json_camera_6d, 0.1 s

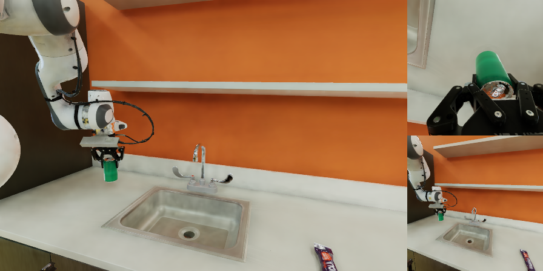R -427 139 910, -6 91 40, -99 -1 -14, 58. Camera 538, 3 -99 -16
{"arm": {"position": [-0.427, 0.139, 0.910], "rotation": [0.120, 0.409, -0.905, -0.991, -0.010, -0.136], "gripper": 0.058}}

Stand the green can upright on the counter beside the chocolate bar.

{"arm": {"position": [-0.425, 0.140, 0.910], "rotation": [0.113, 0.412, -0.904, -0.991, -0.013, -0.130], "gripper": 0.019}}
